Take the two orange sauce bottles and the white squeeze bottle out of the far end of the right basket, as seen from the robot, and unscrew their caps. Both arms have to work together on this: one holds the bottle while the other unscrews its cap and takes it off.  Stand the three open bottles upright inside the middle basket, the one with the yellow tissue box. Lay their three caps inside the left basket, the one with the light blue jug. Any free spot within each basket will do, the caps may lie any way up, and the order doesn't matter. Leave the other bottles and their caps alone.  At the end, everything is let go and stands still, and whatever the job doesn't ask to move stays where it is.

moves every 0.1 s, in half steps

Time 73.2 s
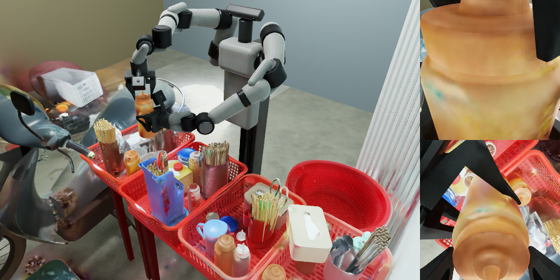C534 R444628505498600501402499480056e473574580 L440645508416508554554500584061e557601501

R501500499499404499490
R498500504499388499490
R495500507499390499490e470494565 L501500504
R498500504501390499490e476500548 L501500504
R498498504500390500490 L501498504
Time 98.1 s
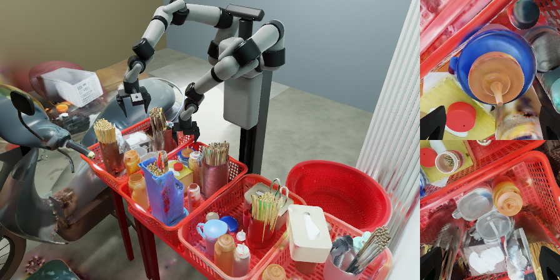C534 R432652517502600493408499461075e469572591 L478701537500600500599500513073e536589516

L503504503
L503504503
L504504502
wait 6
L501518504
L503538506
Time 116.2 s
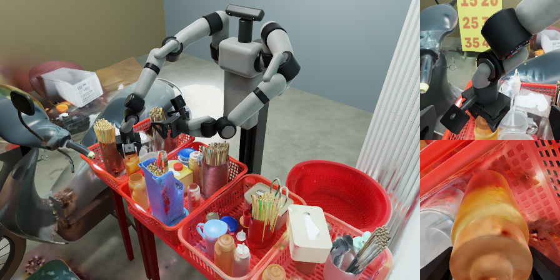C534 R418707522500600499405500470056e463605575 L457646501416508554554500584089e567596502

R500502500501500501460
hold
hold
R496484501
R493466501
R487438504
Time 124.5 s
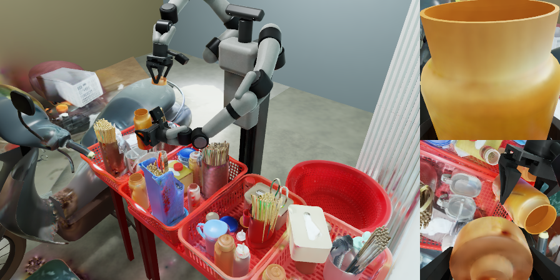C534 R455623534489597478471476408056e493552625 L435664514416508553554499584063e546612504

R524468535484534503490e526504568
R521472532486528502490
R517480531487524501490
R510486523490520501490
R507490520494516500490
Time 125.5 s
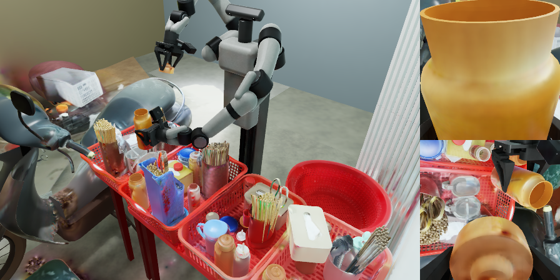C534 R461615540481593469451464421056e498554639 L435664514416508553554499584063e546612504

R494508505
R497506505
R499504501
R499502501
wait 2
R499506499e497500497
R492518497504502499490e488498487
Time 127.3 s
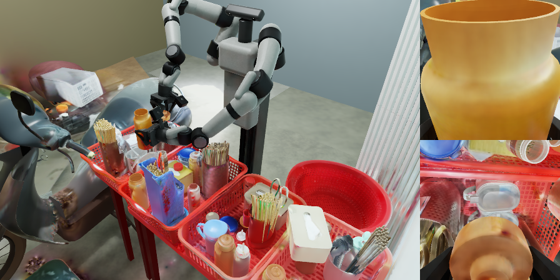C534 R455668537487599493443487419056e467569611 L435664514416508553554499584063e546612504

R545638500510494491490e435590440
R558630502509494489490e443596446
R566618502505496488490e453598454
R568604504503496489490e464596463
R565590504502496490490e472590469
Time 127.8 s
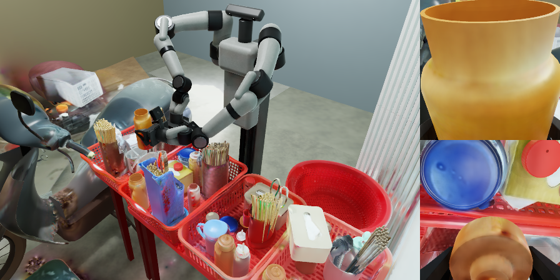C534 R468698538495600499445496416056e454591600 L435664514416508553554499584063e546612504

R562574501500496492490e480580475
R555558502500498492490e488566481
R543540500499498493490e494550487
R524522497e496530493
R509506495e499512496
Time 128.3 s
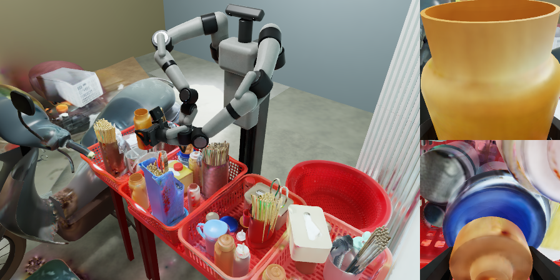C534 R478710540500600500446500416056e451604596 L435664514416508553554499584063e546612504

R503498492
R502496490
R502498493
R500498492
R500496492
R500498494
hold
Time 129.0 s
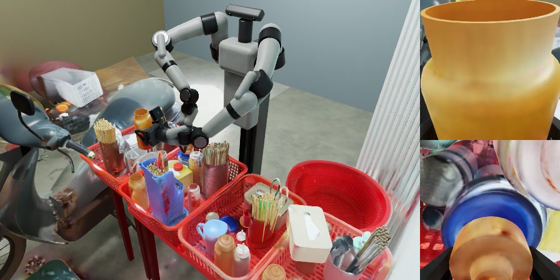C534 R478709539500600499447500415056e451605596 L435664514416508553554499584063e546612504

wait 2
R500508500
R500518500
R500520500
R500516503
R501510501500500500516
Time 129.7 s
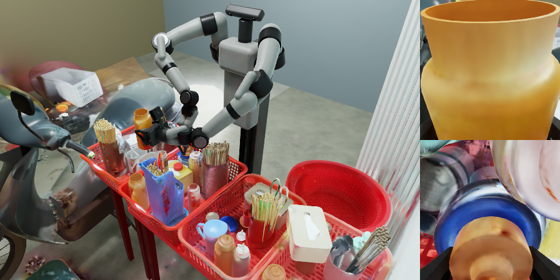C534 R478712538500600498447498415056e451607595 L435664514416508553554499584063e546612504

R501506501501500499516
R501504501501500499515
hold
R503502503
R503502503
R503502503
R501502504
hold
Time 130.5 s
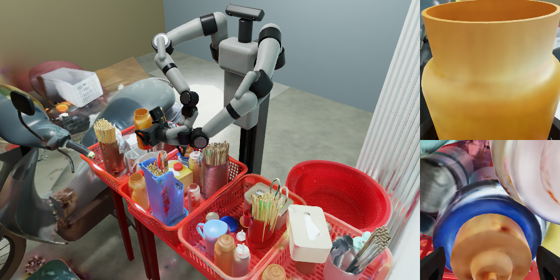C534 R478712538499600499447499415070e451606595 L435664514416508553554499584063e546612504

R500488503
R500474500
R501446499
R499426499
R495402497
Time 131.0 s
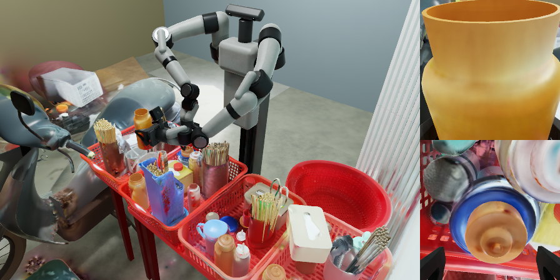C534 R479702539501600499448500415070e452599598 L435664514416508553554499584063e546612504

R493390498
R489384499
R483386502
R457400512493502493500
R435412518487500482500
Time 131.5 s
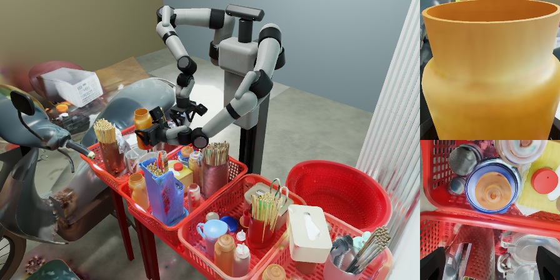C534 R475676540506600498449501414070e456581611 L435664514416508553554499584063e546612504

R408424526484502482500
R404430527484504482500
R405430520484502479500
R406428512484502479500
R411428494484502479500
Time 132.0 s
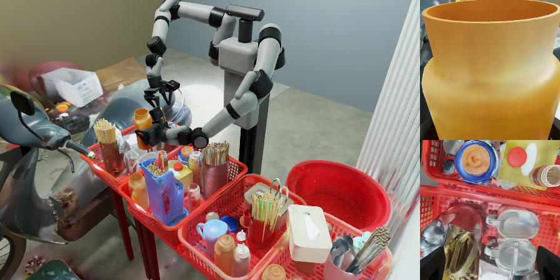C534 R452657544524596485448499414070e460577632 L435664514416508553554499584063e546612504

R420432483486500478500
R434434460484500476500
R444436443486500475500
R457440428486496475500
R465442422486496475500
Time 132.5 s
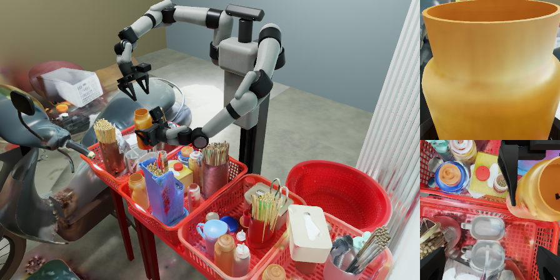C534 R434639532542587473448499415070e455581626 L435664514416508553554499584063e546612504

R472450423487496477500
R474454429487496479500
R485466444491496484500
R491474457492498488500
R499488474495498494500
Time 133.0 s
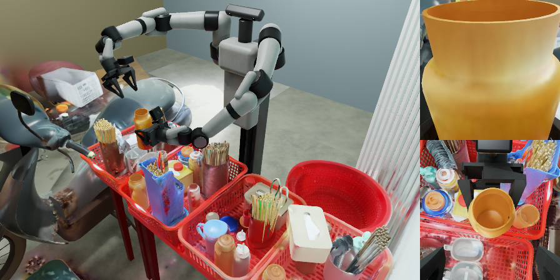C534 R428630518553578467448499414070e450586612 L435664514416508553554499584063e546612504

R502496490
R503498497
R501496499
R501494499
R501496499
R501496499
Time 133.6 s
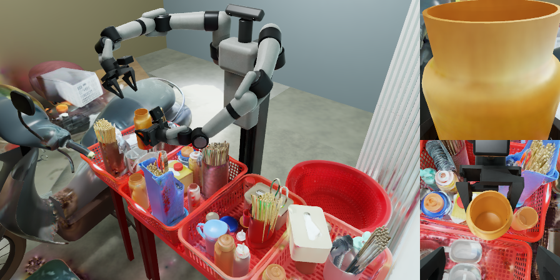C534 R428629518554577467449499414070e450587611 L435664514416508553554499584063e546612504

R501496499
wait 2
R512522489e497508497
R543572470e495520491
R570616459e492532488
R571608469e491532487
R535550488e496516493
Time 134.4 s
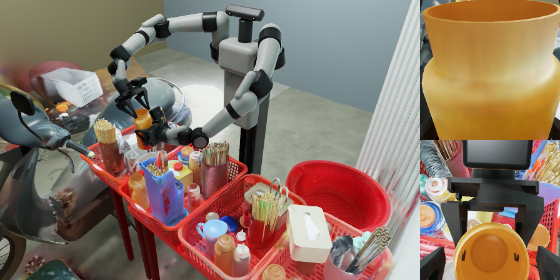C534 R441648511556576468451499413070e449592609 L435664514416508553554499584063e546612504

R503508497
R490496501
R492500500
R493502501
R493502501
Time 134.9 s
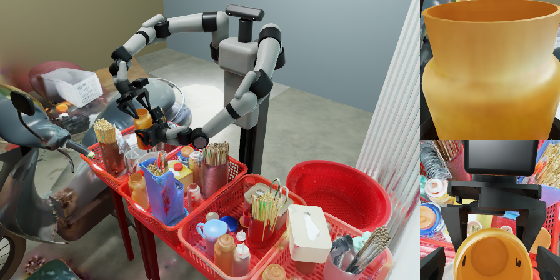C534 R441648511555576467451499413070e449592609 L435664514416508553554499584063e546612504

R496502501
hold
hold
hold
hold
R500500500500500500460
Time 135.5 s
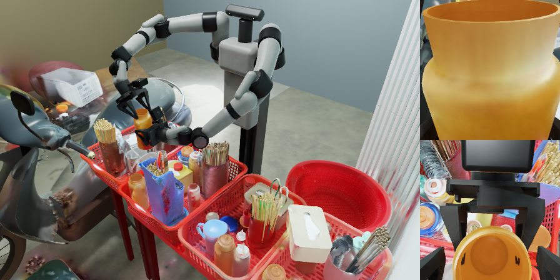C534 R441648511555577467450499414063e449592609 L435664514416508553554499584063e546612504

R500500500500500500460
R500500500500500500460
R500500500501500499460
R500500500501500499460
R499500501500500500460
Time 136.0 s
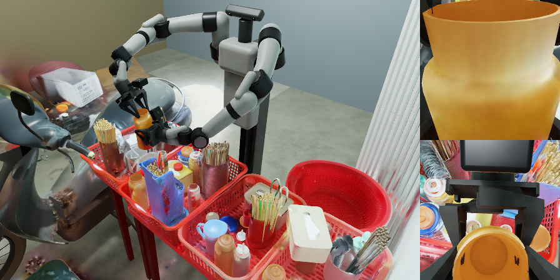C534 R441648511555577467450499414051e449592609 L435664514416508554554500584063e546612504

hold
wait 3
L500500500500500500527
L500500500499500499527
L500500500499500499524
L501506501501500499506
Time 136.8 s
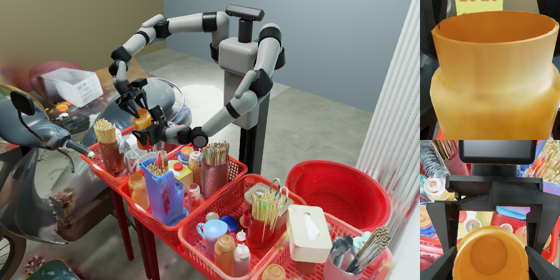C534 R440648511555577467449499414051e449592609 L435663514416508554554501584088e547611504

R503498497 L501508501
R503498497 L501506501
R503498497 L501504501
L513496496
L525488489
L539472478
L551460467
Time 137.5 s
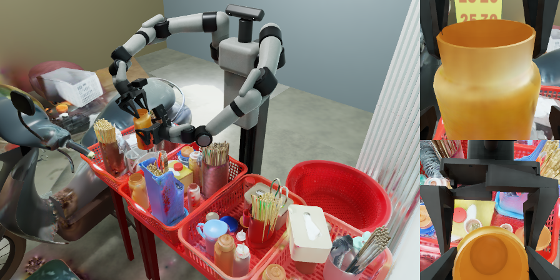C534 R440648511555577467449499414051e449592609 L440660512416508554554499584088e551608503

L570446470
L582440472
L586436474492502497500
L586434474488502492500
L585432478482506486500
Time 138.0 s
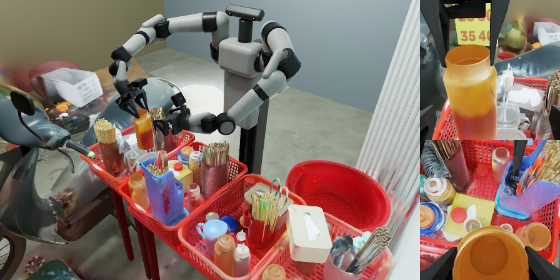C534 R440648511555577467449499414051e449592609 L460646507418514555556501583088e569591504

L586434479478508482500
L586432479477508480500
L587432484477510480500
L587436484477510480500
L587438484477510480500
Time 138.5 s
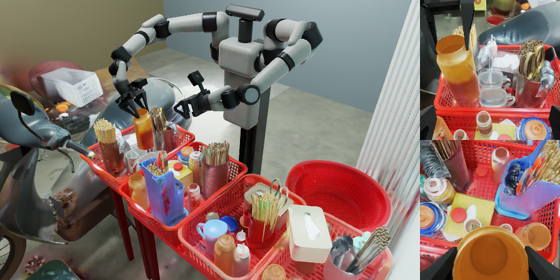C534 R440648511555577467449499414051e449592609 L482630502427539556563504578088e587574516

L589436485478510482485
L587436486478510482485
L580444487478508482492
L573448486480508483500
L559460488485506486500
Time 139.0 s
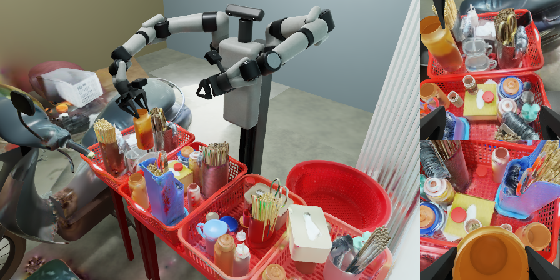C534 R440648511555577467449499414051e449592609 L501617500440559554570507571073e599567529

L549468486488504489500
L529486493493502493500
L512496495
L504504496
L504504496
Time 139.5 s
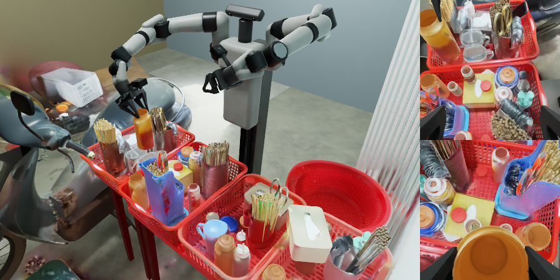C534 R440648511555577467449499414051e449592609 L505613499442563552571507570073e601566532

L506504497
L504502499
hold
hold
hold
R513500491e499502496
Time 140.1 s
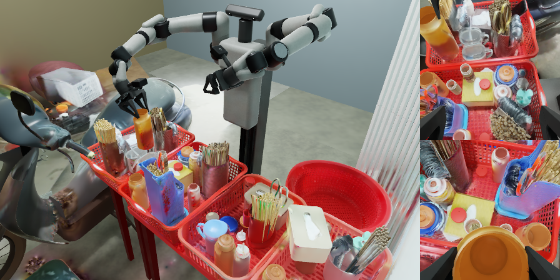C534 R440648511555577467449499414051e449593609 L506614499443563552571506570073e601566532

R549504467500500497490e498508486
R594510443e496518474
R641516427500496494490e495528461
R665512430500496494490e498532456
R660506445e500534457
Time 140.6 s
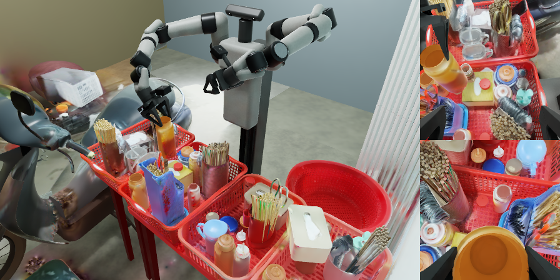C534 R468649497556576466448500414051e448597602 L506614499443563552571507570073e601566532

R642500464497498500490e499530463
R612498481497498503490e502526472
R570498491e501518480
R529500496e500510492
R501504499
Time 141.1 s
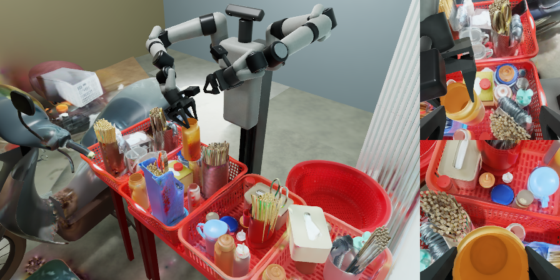C534 R489647492556576466450498413051e449601596 L506614499443563552571507570073e601566532

R499506501
R497506500
R496504501
R499504501
R497504500
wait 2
R493530495e499516496
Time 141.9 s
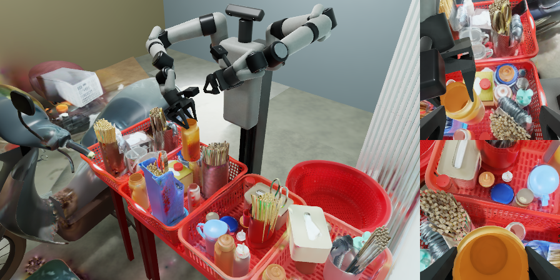C534 R488648492555576465449498414051e449604596 L506614499443563552571507570073e601566532

R480604483499502499490e498556486
R476696482499504499490e500602479
R501756504e508632476
R533736522504494496490e517624482
R543650521502492496490e518584487
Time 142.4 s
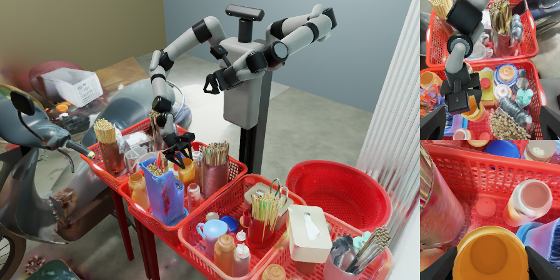C534 R484698493553577466447499415051e450625593 L506614499443563552571507570073e601566532

R531548502496494496490e509534492
R515494489495496497490
R505488490
R506492495
R507494496
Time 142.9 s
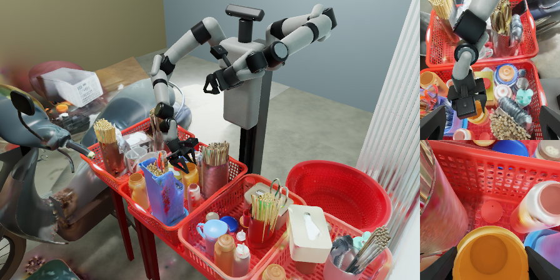C534 R486701493555576466448499414051e451629593 L506614499443563552571507570073e601566532

R507494496
R506494497
R503496497
R501500499
hold
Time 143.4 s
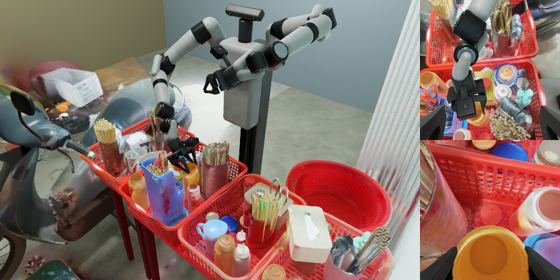C534 R487700492556576465449498414051e451629592 L506614499443563552571507570073e601566532

hold
R501512501
R504524502
R505528503
R507524502
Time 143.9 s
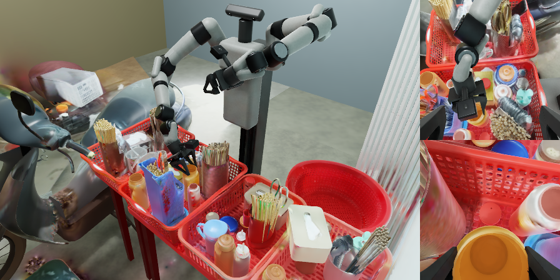C534 R487703492556576466449498414051e451630592 L506614499443563552571506570073e601566532

R504524502
R503514500500500500514
R503508500500500500512
R500504500500502500511
R500504503
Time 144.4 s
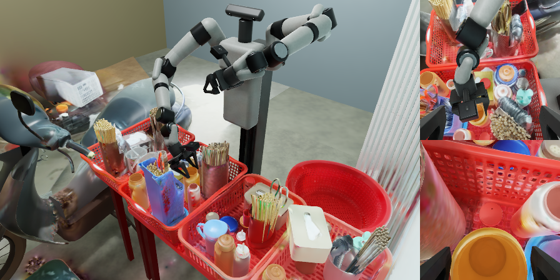C534 R488705492556575465449498414061e452632591 L506614499443563552571507570073e601566532

R498506504
R500508506
R498506504
R498504504
R500504503
R497490503
R496480504
R491460505
